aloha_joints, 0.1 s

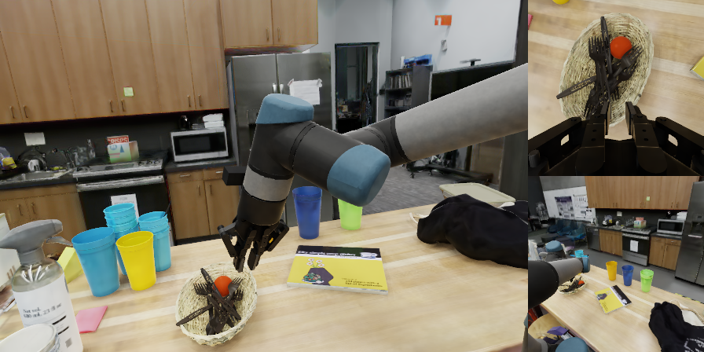R joints -145 -103 124 -132 -89 24, 292 374 149, 28 23 -93, 21 -96 -17, 19. Camera -202 454 433, 94 -24 -25, -27 -96 -8
[-2.532, -1.801, 2.164, -2.308, -1.546, 0.424, 0.23]

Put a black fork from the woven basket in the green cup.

[-2.473, -1.827, 2.208, -2.312, -1.540, 0.496, 0.23]
